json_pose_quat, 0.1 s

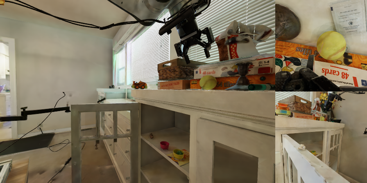R 682 -265 510, 40 -14 -91, 10 99 -11, 78. Camera 192 -462 394, 64 77 -3, 77 -64 0
{"arm": {"position": [0.682, -0.265, 0.510], "rotation": [0.206, 0.036, 0.976, -0.066], "gripper": 0.078}}

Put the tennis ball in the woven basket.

{"arm": {"position": [0.699, -0.271, 0.503], "rotation": [0.212, 0.037, 0.974, -0.066]}}
